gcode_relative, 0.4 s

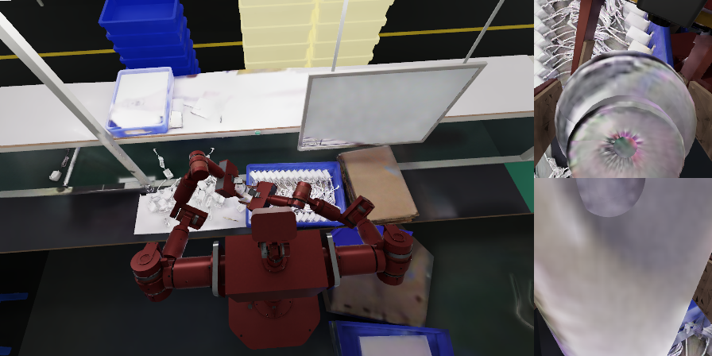R 377 102 235, 43 78 -46, 89 -45 8, 74. L 381 118 288, -7 -48 -87, -99 13 1, 64. Camera -169 23 1401, 47 -2 -88, -7 -100 -1

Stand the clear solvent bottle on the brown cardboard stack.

T1 G91 G1 X-0.5 Y1.1 Z0.7 A0.0 B0.0 C0.2 S68.2
T2 G91 G1 X0.0 Y0.0 Z0.0 A0.0 B0.0 C0.0 S23.3
